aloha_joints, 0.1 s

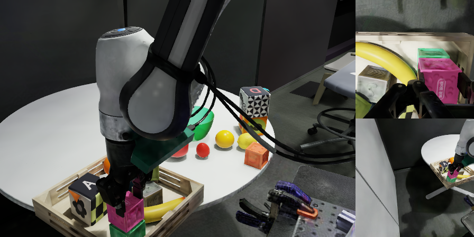R joints 7 15 5 -145 -3 161 22, 451 105 113, 1 1 -100, 11 99 1, 48. Camera 102 525 570, 44 -78 -44, -87 -49 0
[0.121, 0.260, 0.091, -2.528, -0.060, 2.811, 0.381, 0.55]

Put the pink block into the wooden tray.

[0.130, 0.252, 0.084, -2.531, -0.069, 2.799, 0.393, 0.84]
